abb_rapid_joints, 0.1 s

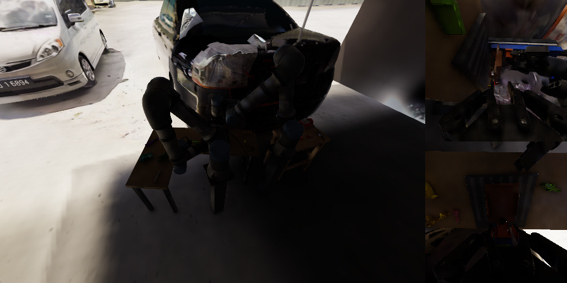R joints -25 -108 -120 -41 75 -94, 395 112 624, 24 -9 -97, 37 93 0, 50. L joints -15 -130 -146 -79 53 82, 287 200 585, 37 -93 -6, 9 -3 100, 35. Camera -509 482 1448, 66 -24 -71, -35 -94 0
T_ROB_R: MoveAbsJ [-25.2,-107.6,-120.4,-41.0,75.2,-94.4], vmax, fine, tool0;
T_ROB_R: g_MoveTo 49.6;
T_ROB_L: MoveAbsJ [-15.1,-130.5,-146.1,-78.6,53.2,82.3], vmax, fine, tool0;
T_ROB_L: g_MoveTo 35.4;

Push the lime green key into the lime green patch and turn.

T_ROB_R: MoveAbsJ [-24.0,-103.2,-119.0,-47.0,75.1,-93.2], vmax, fine, tool0;
T_ROB_R: g_MoveTo 50.0;
T_ROB_L: g_MoveTo 35.1;
